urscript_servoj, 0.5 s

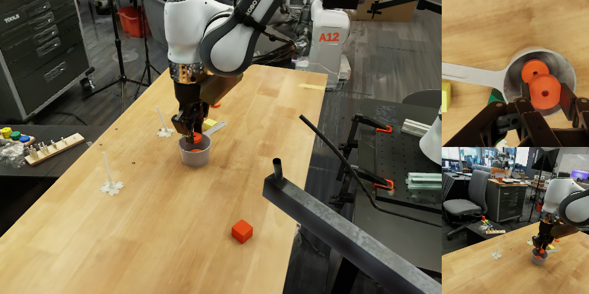R joints 6 38 7 -110 -8 146 27, 605 135 84, -1 0 -100, 16 99 0, 36. Camera 280 808 639, 27 -73 -62, -94 -35 0
servoj([0.0978, 0.6550, 0.1182, -1.9157, -0.1412, 2.5561, 0.4718])
rq_move(151)

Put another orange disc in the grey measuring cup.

servoj([0.0981, 0.6758, 0.1142, -1.9199, -0.1437, 2.5859, 0.4721])
rq_move(254)
